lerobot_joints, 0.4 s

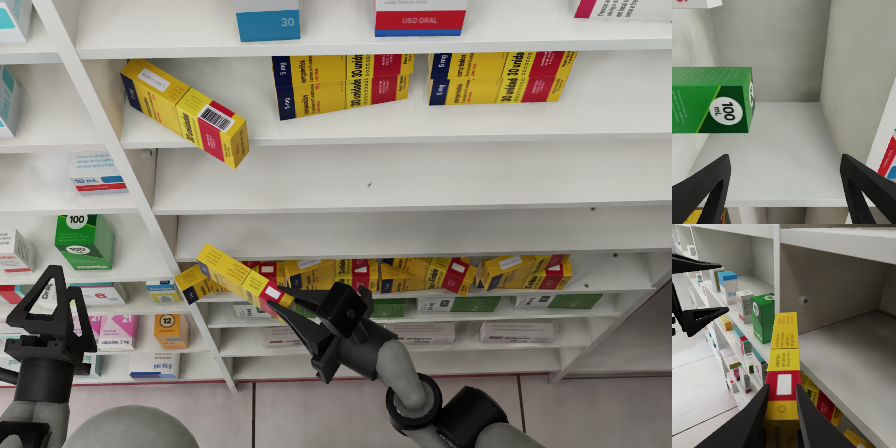R joints 21 19 -38 -85 -10 -27 -15, 314 122 -85, 55 83 -11, 84 -55 1, 16. L joints 40 38 16 -92 112 20 -42, 340 369 -89, 100 -9 1, -1 1 100, 70. Camera 16 70 810, 40 -1 -92, -3 -100 0
{"right_j1.pos": 21.1, "right_j2.pos": 18.9, "right_j3.pos": -38.0, "right_j4.pos": -84.9, "right_j5.pos": -10.2, "right_j6.pos": -26.8, "right_j7.pos": -14.9, "right_grip.pos": 18, "left_j1.pos": 40.0, "left_j2.pos": 38.1, "left_j3.pos": 16.0, "left_j4.pos": -91.8, "left_j5.pos": 112.2, "left_j6.pos": 20.1, "left_j7.pos": -42.1, "left_grip.pos": 77}

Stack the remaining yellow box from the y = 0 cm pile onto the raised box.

{"right_j1.pos": 22.3, "right_j2.pos": 31.8, "right_j3.pos": -42.2, "right_j4.pos": -110.1, "right_j5.pos": -5.9, "right_j6.pos": -12.0, "right_j7.pos": -14.2, "right_grip.pos": 11, "left_j1.pos": 40.0, "left_j2.pos": 38.1, "left_j3.pos": 16.0, "left_j4.pos": -91.8, "left_j5.pos": 112.2, "left_j6.pos": 20.1, "left_j7.pos": -42.1, "left_grip.pos": 77}
